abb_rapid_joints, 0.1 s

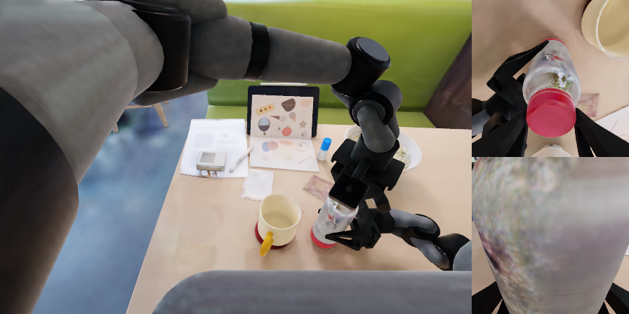R joints 33 66 7 -117 43 -23 -77, 330 -151 72, 0 99 -10, 100 0 -2, 61. L joints -82 0 -78 -86 -25 -52 -69, 337 -166 187, -1 -1 -100, 65 76 -1, 41. Torso joints 579. Base. Camera 64 60 565, 70 0 -72, 0 -100 0
T_ROB_R: MoveAbsJ [32.6,65.8,7.2,-117.4,42.7,-23.2,-77.3], vmax, fine, tool0;
T_ROB_R: g_MoveTo 61.2;
T_ROB_L: MoveAbsJ [-81.7,0.4,-78.0,-85.9,-24.6,-51.7,-69.3], vmax, fine, tool0;
T_ROB_L: g_MoveTo 40.7;
Set_torso [579.5];
Set_base [0.0,0.0,0.0];

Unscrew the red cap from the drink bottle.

T_ROB_R: MoveAbsJ [33.2,65.6,7.6,-117.6,42.8,-24.3,-77.1], vmax, fine, tool0;
T_ROB_R: g_MoveTo 20.9;
T_ROB_L: MoveAbsJ [-84.2,4.4,-80.7,-92.5,-17.0,-32.7,-71.7], vmax, fine, tool0;
T_ROB_L: g_MoveTo 0.0;
